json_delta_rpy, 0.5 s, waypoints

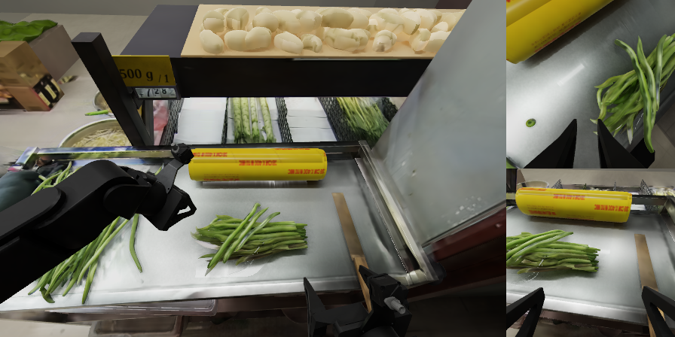R 438 -329 128, 87 14 -48, 16 -99 0, 99. L 583 -62 119, 26 -41 -87, -64 -75 16, 21. Camera 367 -176 523, 61 -5 -79, -4 -100 3

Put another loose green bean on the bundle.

{"right": {"position": {"x": 0.1, "y": 0.1, "z": -0.1}, "rotation": {"roll": 0.0, "pitch": 0.1, "yaw": 0.0}, "grip": 1.00}, "left": {"position": {"x": 7.4, "y": 71.0, "z": -4.0}, "rotation": {"roll": 1.8, "pitch": -0.8, "yaw": 4.1}}}
